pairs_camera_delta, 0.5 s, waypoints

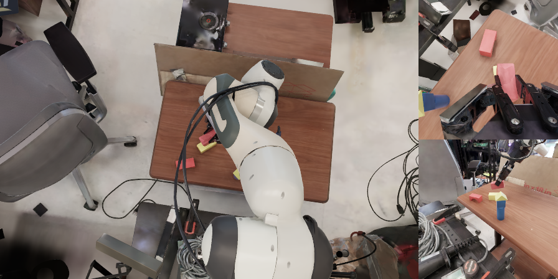R 3 -11 1177, -46 47 75, -46 -85 25, 29. Camera 1239, 0 -21 -98

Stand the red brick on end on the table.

position x=+41 y=-2 z=-16 rotation rx=+4.4 ry=+26.7 rz=+4.0 grip=-29
